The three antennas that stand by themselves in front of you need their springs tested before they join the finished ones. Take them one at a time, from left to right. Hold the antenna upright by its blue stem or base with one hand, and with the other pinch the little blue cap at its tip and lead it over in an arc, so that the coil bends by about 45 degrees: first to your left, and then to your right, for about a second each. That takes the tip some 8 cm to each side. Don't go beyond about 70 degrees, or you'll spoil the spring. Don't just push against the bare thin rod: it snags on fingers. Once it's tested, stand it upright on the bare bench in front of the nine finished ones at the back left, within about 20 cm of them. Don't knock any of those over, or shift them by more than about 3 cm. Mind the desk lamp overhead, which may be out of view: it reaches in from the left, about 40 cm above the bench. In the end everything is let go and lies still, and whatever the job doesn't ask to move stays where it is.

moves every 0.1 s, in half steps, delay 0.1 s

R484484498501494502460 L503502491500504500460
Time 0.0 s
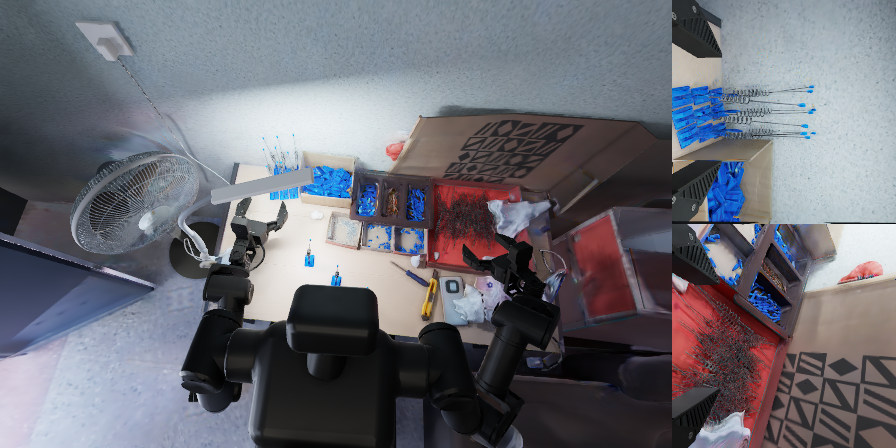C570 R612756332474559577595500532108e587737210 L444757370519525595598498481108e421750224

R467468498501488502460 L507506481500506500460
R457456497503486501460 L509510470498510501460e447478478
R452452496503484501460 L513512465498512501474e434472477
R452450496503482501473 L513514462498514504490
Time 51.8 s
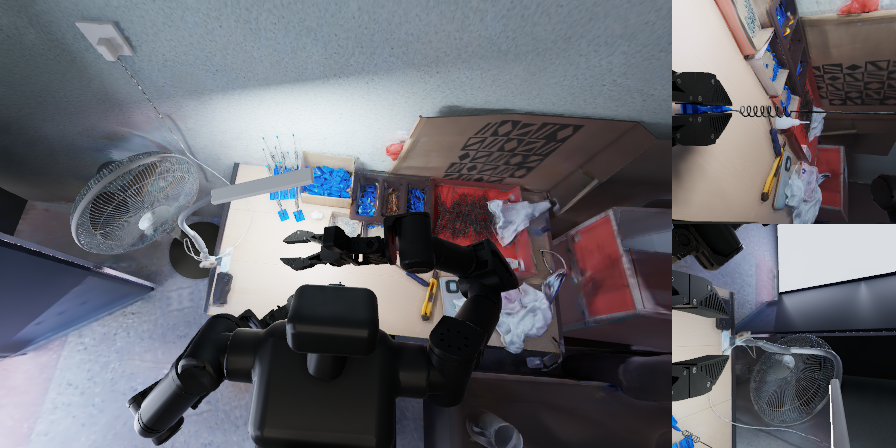C570 R465716309412546508510501600044e595716288 L505777294582534547550500413008e393729209

L434498520501484502493
L434500520499484503493
L434500520498484501493
L434496520500484500493
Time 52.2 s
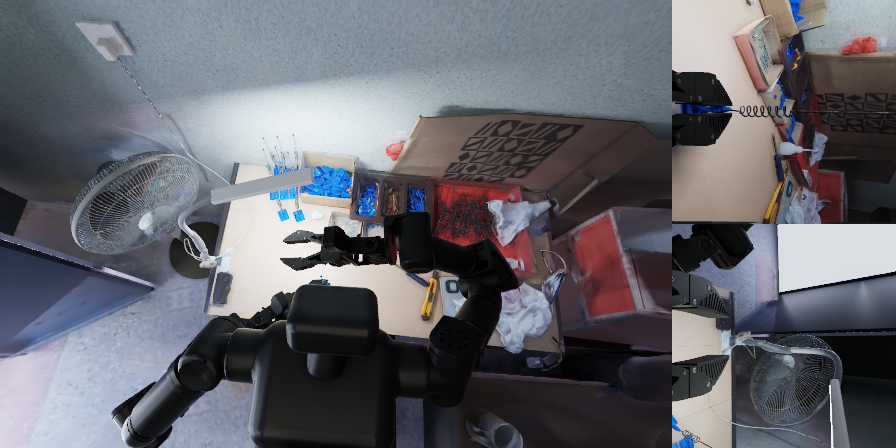C570 R465716309412546508510501600044e595716288 L492776299575534556560500420008e389722206

L433498519501484502493
L433500519501484502493
L434500520501484502493e502476477
L434500520498482501493
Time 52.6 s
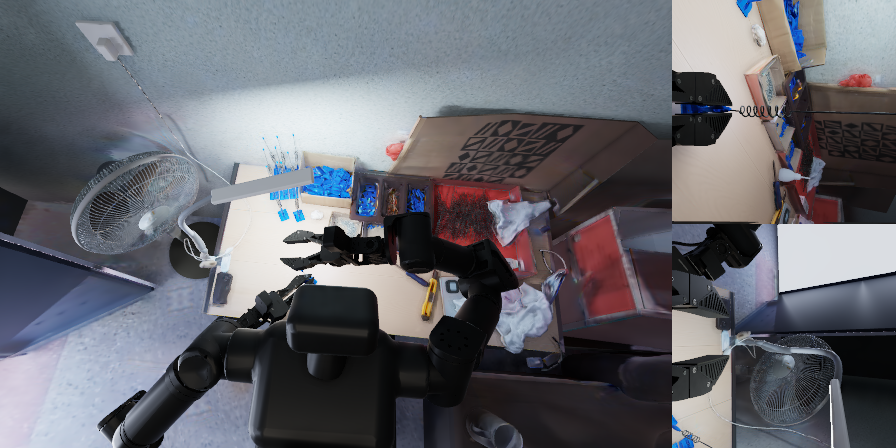C570 R465716309412546508510501600044e595716288 L478775303568534565569500428008e387716202

L434496520498484501493
L438490520501486502493
L460492512501490502493
L470490508500492500493
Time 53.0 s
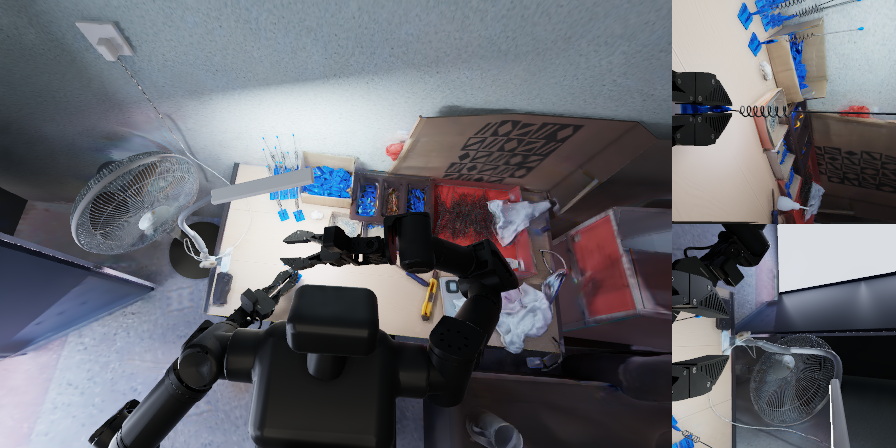C570 R465716309412546508510501600044e595716288 L466774307561534572576500435008e387712199

L468484510500494500493
L469484511500494500493
L477486508500496500493
L472480509500494500493
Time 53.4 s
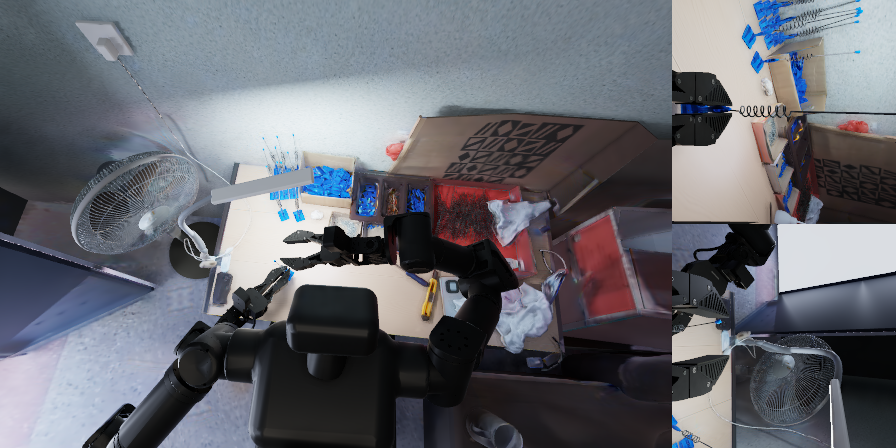C570 R465716309412546508510501600044e595716288 L460772309557535574579500439008e387709197

L465474512503492501493
L478484507
L494494502
L500496500
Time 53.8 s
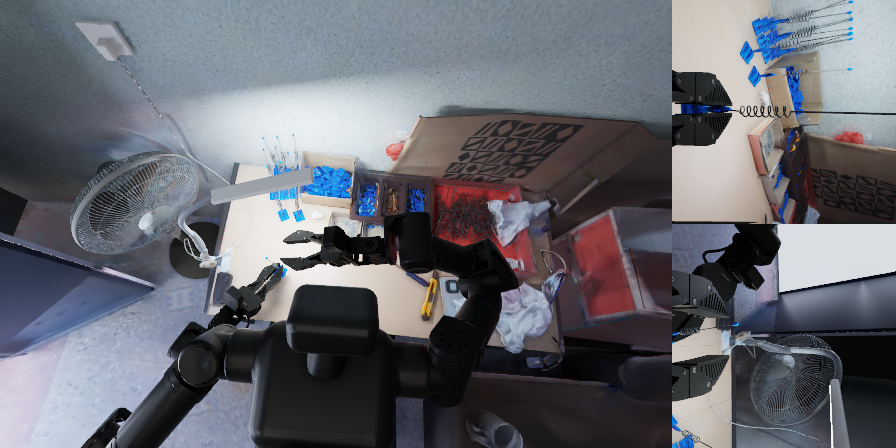C570 R465716309412546508510501600044e595716288 L455769311554534577582501442008e387706196

L501496502
L501496502
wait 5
R479508495504500499500
R461516488509500499500
